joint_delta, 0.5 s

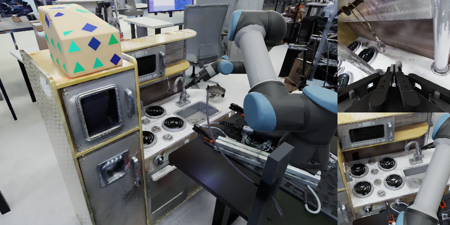R joints -221 -24 69 -123 -35 -74, 777 -222 93, 45 70 -55, 58 -70 -42, 1. Camera -151 709 703, 65 -55 -52, -64 -77 0

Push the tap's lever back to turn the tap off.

R509525467496502514499
